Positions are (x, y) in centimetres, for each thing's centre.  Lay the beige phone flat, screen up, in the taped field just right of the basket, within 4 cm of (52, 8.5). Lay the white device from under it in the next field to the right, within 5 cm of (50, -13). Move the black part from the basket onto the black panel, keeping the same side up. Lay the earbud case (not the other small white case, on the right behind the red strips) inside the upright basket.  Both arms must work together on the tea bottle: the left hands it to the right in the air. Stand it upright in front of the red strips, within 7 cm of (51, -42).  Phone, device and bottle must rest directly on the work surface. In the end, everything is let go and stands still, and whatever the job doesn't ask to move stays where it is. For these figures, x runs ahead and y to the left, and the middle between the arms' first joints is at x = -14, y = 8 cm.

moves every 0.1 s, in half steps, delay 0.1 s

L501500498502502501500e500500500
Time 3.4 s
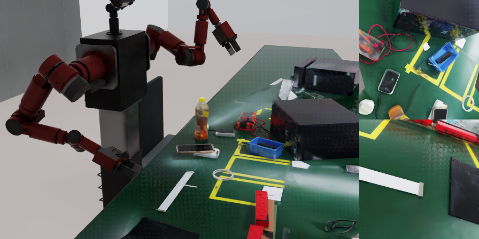C519 R460680615587536467476471407078e335649663 L571603797555580478518462409078e521609791

L506502496504508499500e503502503
L511506493511516497500e506506508
L514510490516524497500e507510511
L518514485520532498500e510510516
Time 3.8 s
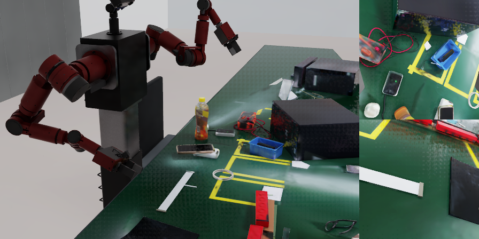C519 R460680615587536467476471407078e335649663 L573604796554581477508468406078e522609792

L521520482524538497500e513512519
L521526480528546499500e514514521
L520534477529552501500e515516526
L521542475529556501500e516518528
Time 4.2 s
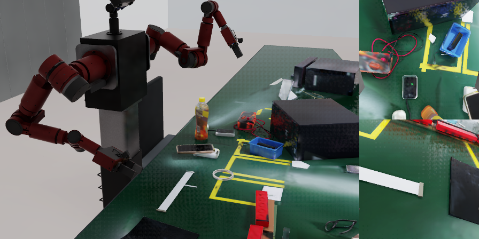C519 R460680615587536467476471407078e335649663 L577609791548584476476486404078e524612796

L517552474528562503500e515520532
L511560474528566505500e516520535
L504568476527568509500e515522537
L497576478523572512500e517520539
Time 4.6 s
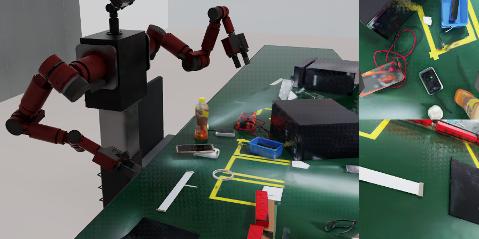C519 R460680615587536467476471407078e335649663 L580622783530592474428505431078e528616804

L489580482518574514500e514522542
L479586487513574517500e513522544
L471588491508574521500e513522544
L463588496501570523500e510520545
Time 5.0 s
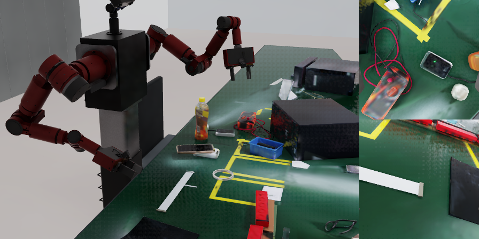C519 R460680615587536467476471407078e335649663 L576639779503596473401498484078e531621813

L455582502494568525500e508522547
L449576507489564526500e508520547
L444568509482558528500e506518546
L443562513478552529500e504518546
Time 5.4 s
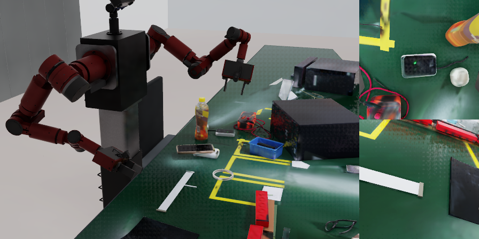C519 R460680615587536467476471407078e335649663 L564655778470591470408481535078e533624822

L443552515474546529500e504516546
L444540516468538527500e502514545
L451530515466530527500e500514544
L455524515465524524500e500510540
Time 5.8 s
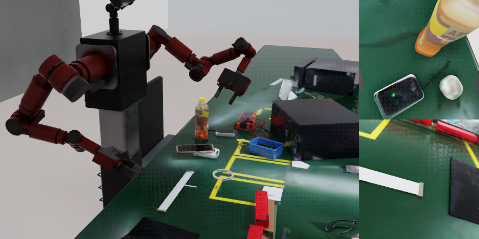C519 R460680615587536467476471407078e335649663 L554663780446576465426477563078e533627830

L462516515466518520500e498512537
L468510515467512519500e499508535
L475506511467508517500e498506533
L482504511470504513500e500504527
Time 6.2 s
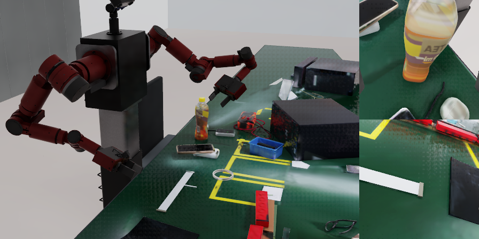C519 R460680615587536467476471407078e335649663 L546665782430556455439486578078e533629838

L487500508473500510500e498504525
L491498508479498508500e498504520
L496498507483498507500e499500515
L499500504488500505500e499498508
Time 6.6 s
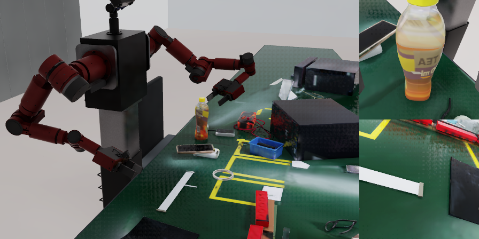C519 R460680615587536467476471407078e335649663 L543665784427541446440497580078e532630843

L499500502493500502500e501500504
Le499502504
hold
hold
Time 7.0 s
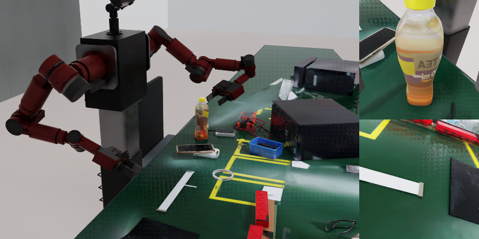C519 R460680615587536467476471407078e335649663 L543665784426537444440500580078e532631845

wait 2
L491510495500498500500
L483520488500496500500
L466534481500494500500
L455542471500494500500
L452538472
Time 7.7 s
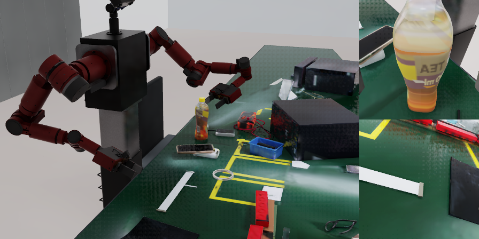C519 R460680615587536467476471407078e335649663 L537671779429538441436501577078e527639848

L456528473
L463522473
L466520474
L475514481
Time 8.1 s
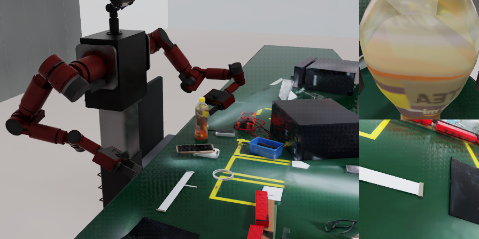C519 R460680615587536467476471407078e335649663 L530675774429538441436501577078e523646849

L483508488
L492504493
hold
L500500500500498500460
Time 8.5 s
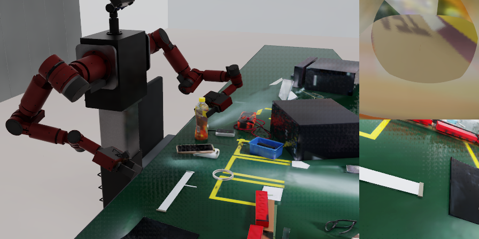C519 R460680615587536467476471407078e335649663 L527677772429538441436501577078e521648849

L500500500500498500460
L499500502501500503460
L500500500501500503460
L500500500502500501460
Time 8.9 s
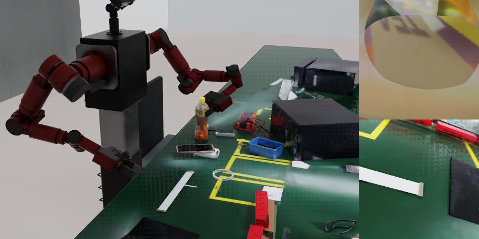C519 R460680615587536467476471407078e335649663 L527677772429537441436500577059e521648849

L500500500500500500460
hold
hold
hold
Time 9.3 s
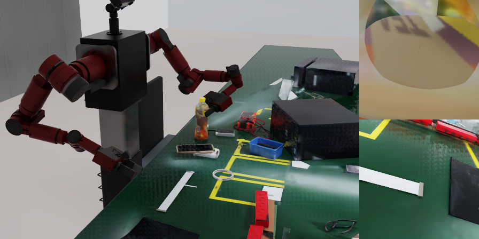C519 R460680615587536467476471407078e335650660 L527677772428537441436500577059e521648848

hold
R511498516503492499500 L501488498
R522498530504484495500 L499476496
R541496555507470492500 L498460474497496501490
R555494577509458490500e506510378 L494450454497492503490
R564490588509452490500e523512352 L488456420497488501490
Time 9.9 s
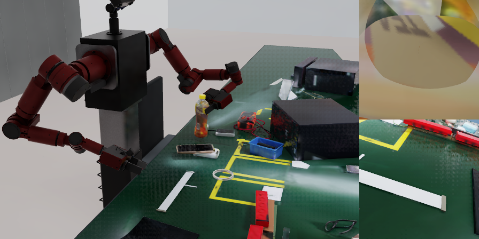C519 R468679627594532488495479402078e337651647 L526669767430536438434499575058e521649846

R567492591511448491500 L484466396497486501490
R568488594511448491500 L478472386497486501490
R569486592510448495500 L480474382498486499490
R570484594511448497500 L478478379499486497490
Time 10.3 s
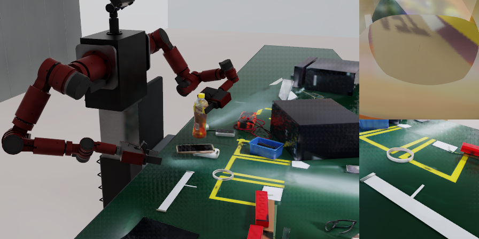C519 R482678648592526528531489406078e351653617 L523664743438535430425499566058e520651837

R569484590509448497500 L478480379499486497490
R570480588507448498500 L480482380498488499490
R573478587507450498500 L481486378500488500490
R569478579504454499500 L482488382501488498490
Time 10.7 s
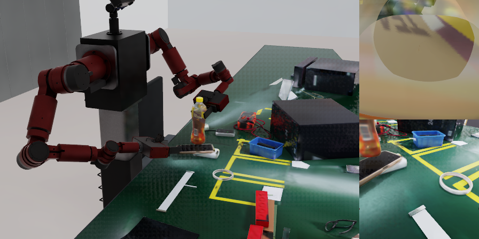C519 R494675667577523560562497421078e377652597 L521661720445536424419499558058e518651825

R566480576504456501500 L482490387501490498490
R551482557503466499500 L485492417501494498490
R536484539501478498500 L488492446499496497490
R517492520500490500500 L495496475
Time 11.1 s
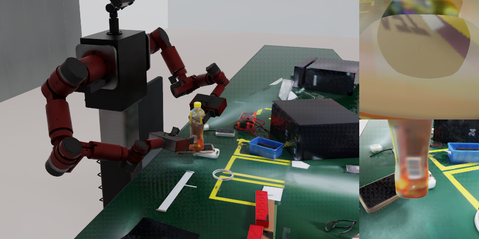C519 R505672681557521579581500442078e404647592 L518660700451538421415500552058e516648812

R506496506 L498496493
hold
hold
hold
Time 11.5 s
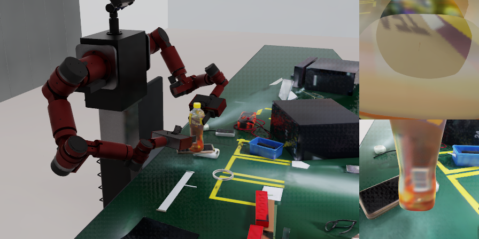C519 R506671682555521581583500444078e409646593 L518660698452538421415500552058e516647810

R508504509
R515506520
R527510540
R538516557
R537514560
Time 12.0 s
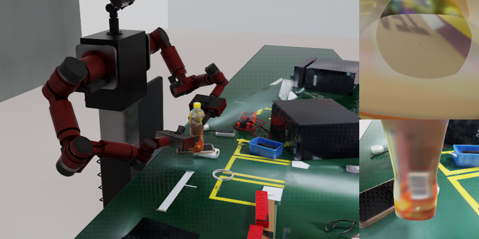C519 R511674688555521581582500443078e413648596 L518660698452538421415500552058e516647810

R533510555
R527508545
R523508539
R515504526
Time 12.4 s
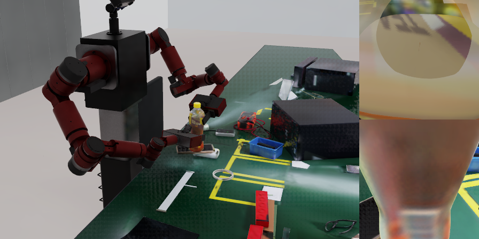C519 R518676698555521581583500444078e421652604 L518660698452538421415500552058e516647810

R509502518
R506502508
hold
R500500500500500500460
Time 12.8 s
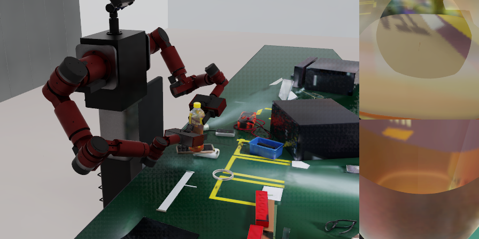C519 R519677701555521581583500444078e424652607 L518660698452538421415500552058e516647810

R500500500500500500460
R500500500500500500460
R501500498500500500460
R501500498500500500460
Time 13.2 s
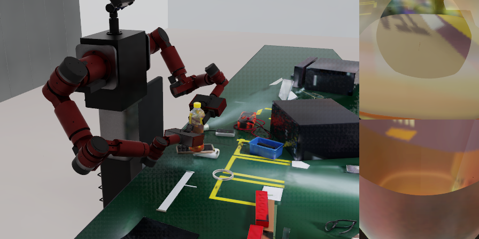C519 R519677701555521581583500444052e424652607 L518660698452537421414501552058e516647810

R501500498500500500460
hold
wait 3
L499502502501500503520
L499502502501500503520
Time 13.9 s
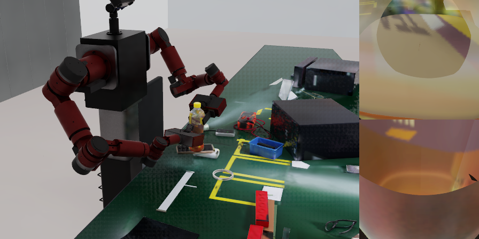C519 R519677701555521581583500444052e424652607 L518660698452537421415500552061e516647810

L500502500500500500514
hold
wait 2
L507496511
L512490521
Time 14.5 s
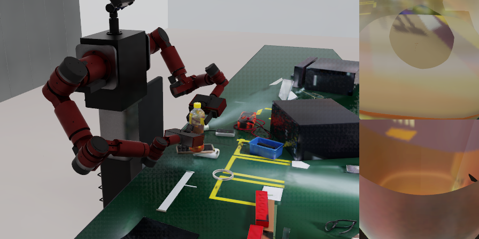C519 R519677701555521581583500444052e423652607 L518660699452537421415500552078e516647810

R503502478500506500490 L528480543
R508502456500512500490 L540472559
R513506416500520500490 L546488540499498491500
R517510384500528500490 L546506515497496482500
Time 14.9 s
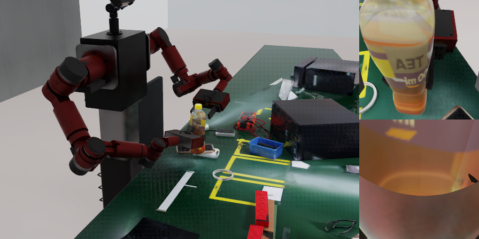C519 R521677694560521577579500439052e420653605 L523656707452537421415501552078e519647815

R518512367500532500490 L539536477495494465500
R517512365500534500490 L534564446493490449500
R517514365499534502490 L509572454493490445500
R517512365499534502490 L493574468495492439500
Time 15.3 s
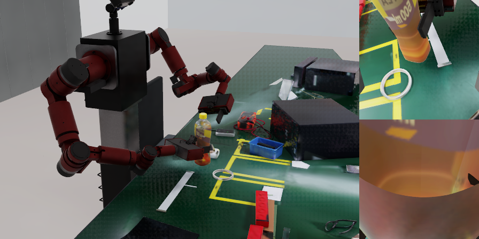C519 R526679662579521558560500420052e406655601 L532666700474547416418535545078e515651817

R517512365500534500490 L472570501497490438500
R517512365500534500490 L455562527497490438500
R518512367500532500490 L436558555498490441500
R518512367500532500490 L426552571498488441500
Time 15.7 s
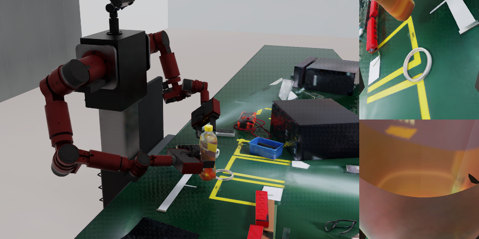C519 R529681636590521539540500408052e399657601 L528677703502550414438568538078e501664824

R516512366500534500490 L415546586498488447500e312578573
R516510366500534500490 L410542597501488452500e291552581
R518510367502534501490 L411536597500488460500
R518510367502534501490 L416532597500490462500
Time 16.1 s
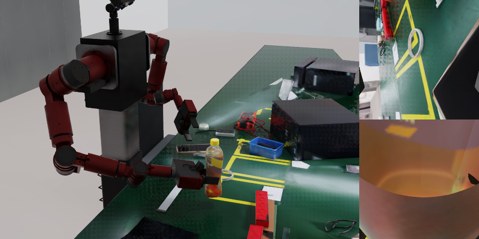C519 R534683603597521512513500401052e399660604 L510684723534540415472591532078e462677841

R520508368500532500490 L437526572500492473500
R519508371500532500490 L455524546504494489500e397472532
R515518396501528498490 L481510521502498494500
R513528422501520498490 L494506506
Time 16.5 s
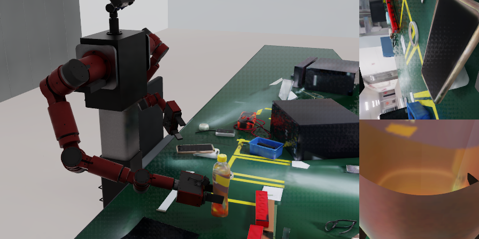C519 R537686579597521492491499400052e404661607 L501688734542535416484594531078e439674852

R509536461502510501490
R505534491
R502524501
R502512501
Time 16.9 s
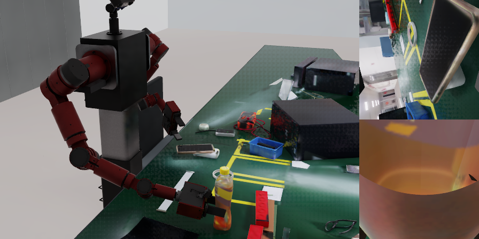C519 R538693571597521485485500401052e410663611 L501688734542535416484594531078e438674852

R500504500
hold
hold
hold
R500500500500500500527 L501512496
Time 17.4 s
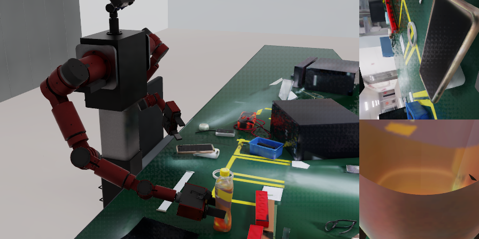C519 R538694571597521485485500401052e410663612 L501688734542535416484594531078e439674852

R500500500500500500527 L503524490502504501500
R500500500500500500520 L506542483504506501500
L510552476502508501500
R491498501 L514538471
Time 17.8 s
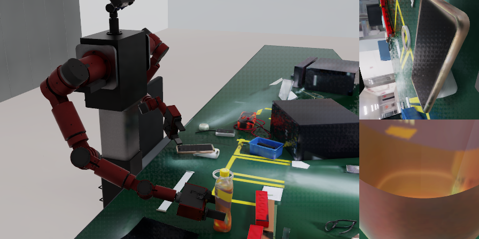C519 R538693571597521485485500401078e410663612 L501695731539536415485593533078e442675851

R482494505 L517518468502502501500
R460488506 L518506464
R445482507 L518500464
R439482507 L513498473
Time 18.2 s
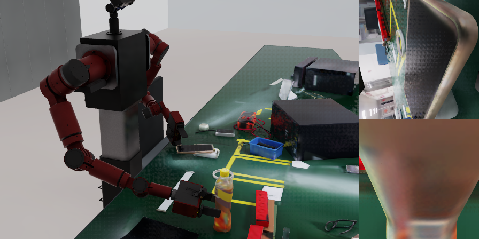C519 R531690573597521485485500401078e401664611 L505699724537537415485593534078e447677845

R438482509 L509498480
R454486506 L502498492496500499488
R468492502 L499496502494500498488
R485498501 L498496508492500498482
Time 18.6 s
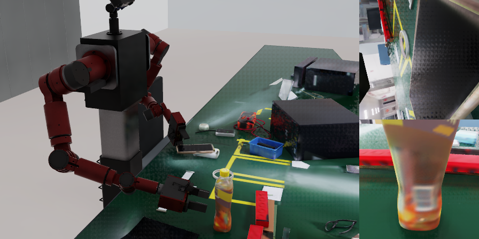C519 R522687574597521485485500401078e391664609 L506698721538535414486594532068e448677843

R496502501 L497490510489500494485e469494505
L495492509490500497479e467492504
L496492507490500499483
L498492506490500497479
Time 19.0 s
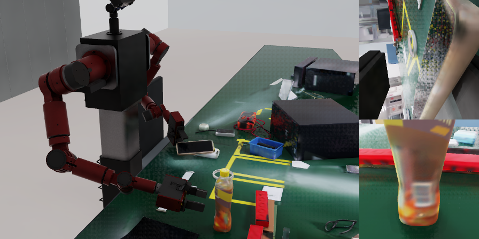C519 R521687574597521485485500401078e389664609 L505696723538528412489596525040e443676844

L498498506493498496484
L496498505492498498483
L497500503494500498487
L499500502496500499485
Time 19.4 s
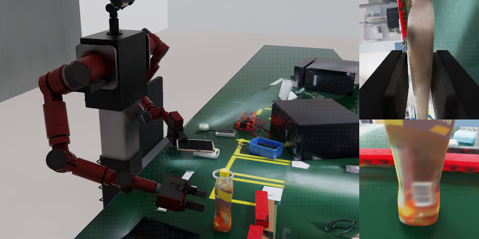C519 R521687574597521485485500401078e389664609 L505695724539520410492598519012e439675844

L500500500498500499488
L500500500500500500490
L500500500500500500490
L500498500500500500490
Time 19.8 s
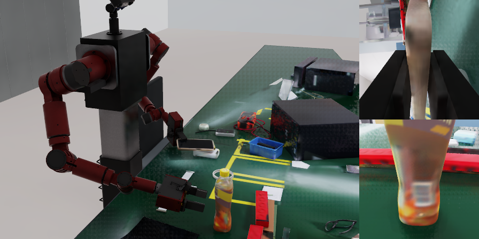C519 R521687574597521485485500401078e389664609 L505695724539520410492598518011e439675844

hold
hold
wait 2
L500488500
L501474498
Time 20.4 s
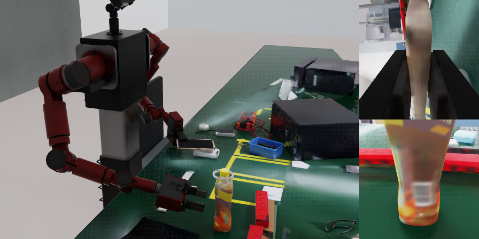C519 R521687574597521485485500401078e389664609 L505694724539520410492598518011e441675844

L524464485504500501490
L547460473506500502490
L580468455508502502490
L606484440511500504490
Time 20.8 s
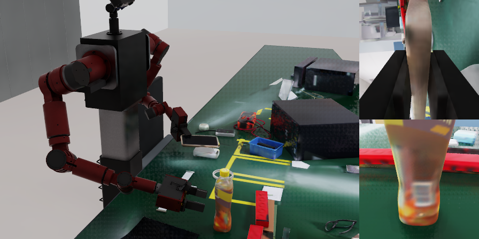C519 R521687574597521485485500401078e389664609 L512689720539525411489597522010e451677841

L620488434512500502490
L623490433510500501490
L625492433510500501490e616466422
L622496435510500503490e606452419
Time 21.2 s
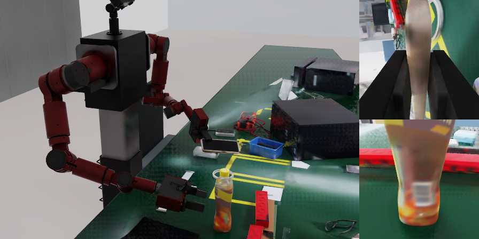C519 R521687574597521485485500401078e389664609 L539689705537536414485593532011e482673826

L622496435508498502490
L624498437508498501490
L600510444508500501490
L579518452
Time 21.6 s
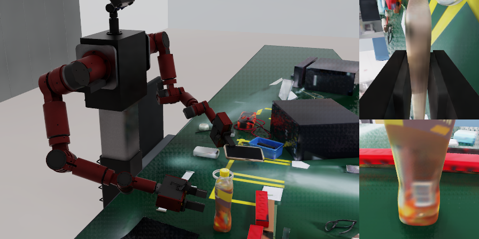C519 R521687574597521485485500401078e389664609 L560691694537541417483591537010e499663812

L546528469
L518532483502500501490
L504526493
L501510498
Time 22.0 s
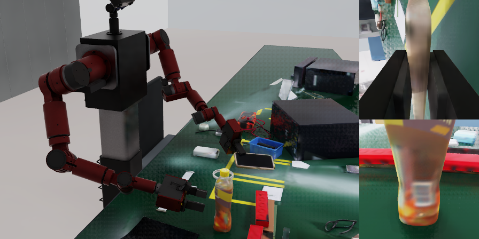C519 R521687574597521485485500401078e389664609 L569697688537542417483591539010e505653803

L500506500504500501514
L498502499508500502513
L499500497507500504521
L501502498509500505514
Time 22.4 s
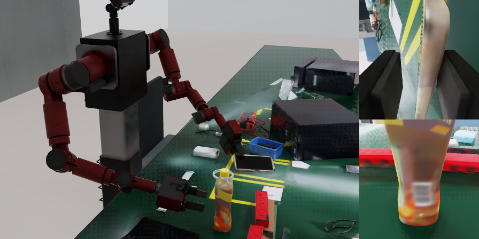C519 R521687574597521485485500401078e389664609 L569699688536547419481589542034e507651801

L503504499510500503518
L503504499510500503515
L501504498509500505519
L501502496510500503515
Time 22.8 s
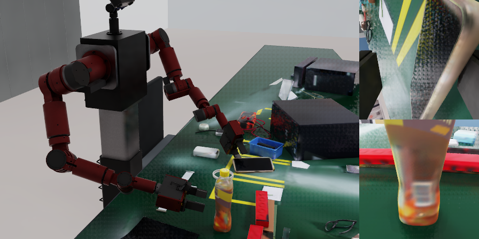C519 R521687574597521485485500401078e389664609 L569700688534553422478585548058e509648799

L501500496508500502514
L502498494506500502510
hold
hold
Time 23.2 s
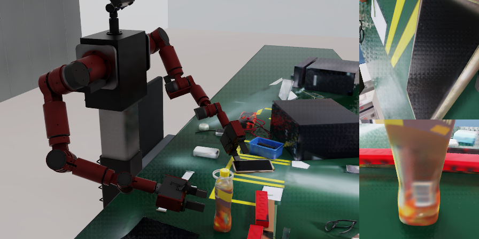C519 R521687574597521485485500401078e389664609 L569700687534557425477582553078e510645797

hold
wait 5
L496500507
L494500513
L489498528
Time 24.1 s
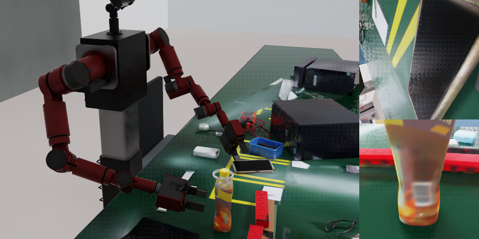C519 R521687574597521485485500401078e389664609 L569700688534558425477582553078e510646799

L485494539
L481480544499496504500
L479462544498492506500
L474454546496474513500e450552524
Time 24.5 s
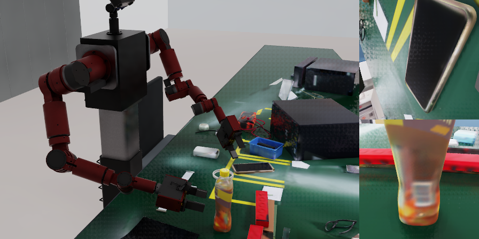C519 R521687574597521485485500401078e389664609 L565696695534558426475582552078e508654807

L469454551494460523500e426554501
L457456547490452530500
L457458547489446532500
L456462545492446531500
